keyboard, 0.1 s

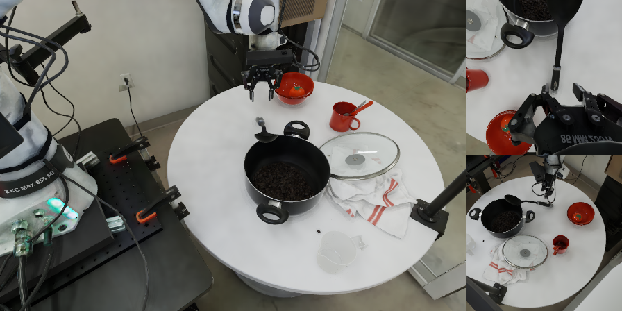R 80 552 750, 0 97 -24, -100 -1 -4, 56. Camera 690, -2 75 66, 100 3 0

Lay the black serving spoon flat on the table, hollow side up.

> f11 s5 x1
